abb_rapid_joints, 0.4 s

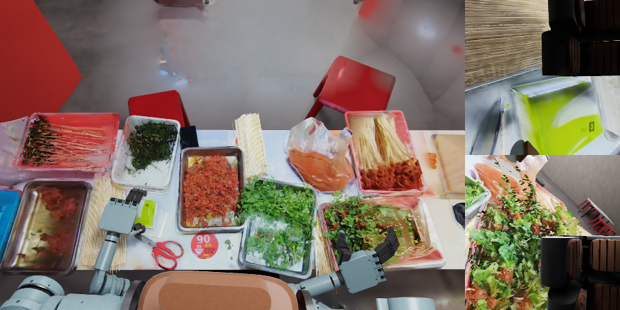R joints 87 -94 35 67 -100 -130 -38, 273 -416 229, 78 -1 -63, -2 100 -3, 124, tips -77 -50 122, -115 -189 105, -91 -202 100, -14 -82 62, 6 -92 53. L joints -54 -97 -104 97 -140 -36 -28, 353 340 69, 5 2 -100, 97 25 5, 108, tips -77 59 117, -102 181 109, -77 192 105, -12 82 60, 8 92 53. Camera 16 -19 1273, 45 1 -89, 5 -100 1
T_ROB_R: MoveAbsJ [86.7,-94.4,34.8,67.2,-99.9,-129.9,-37.9], vmax, fine, tool0;
T_ROB_R: g_MoveTo 123.7;
T_ROB_R: Set_thumb [-77.3,-49.9,121.6];
T_ROB_R: Set_index [-115.5,-189.0,104.8];
T_ROB_R: Set_middle [-91.0,-202.0,100.3];
T_ROB_R: Set_ring [-14.1,-81.5,61.5];
T_ROB_R: Set_little [5.6,-91.7,52.8];
T_ROB_L: MoveAbsJ [-53.9,-96.6,-103.8,97.2,-140.4,-35.6,-28.4], vmax, fine, tool0;
T_ROB_L: g_MoveTo 107.8;
T_ROB_L: Set_thumb [-77.0,59.3,116.6];
T_ROB_L: Set_index [-101.8,180.6,108.5];
T_ROB_L: Set_middle [-77.0,192.1,105.3];
T_ROB_L: Set_ring [-12.1,82.1,60.5];
T_ROB_L: Set_little [8.3,91.8,53.2];

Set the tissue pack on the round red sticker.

T_ROB_R: g_MoveTo 125.7;
T_ROB_R: Set_thumb [-77.1,-50.3,121.5];
T_ROB_R: Set_index [-115.4,-188.8,104.9];
T_ROB_R: Set_middle [-90.7,-201.4,100.7];
T_ROB_L: MoveAbsJ [-55.8,-97.4,-104.8,91.2,-142.2,-39.4,-25.0], vmax, fine, tool0;
T_ROB_L: g_MoveTo 110.2;
T_ROB_L: Set_thumb [-76.9,59.3,116.6];
T_ROB_L: Set_index [-101.7,180.2,108.7];
T_ROB_L: Set_middle [-76.9,191.9,105.4];
T_ROB_L: Set_ring [-12.1,82.3,60.9];
T_ROB_L: Set_little [8.3,92.0,53.7];
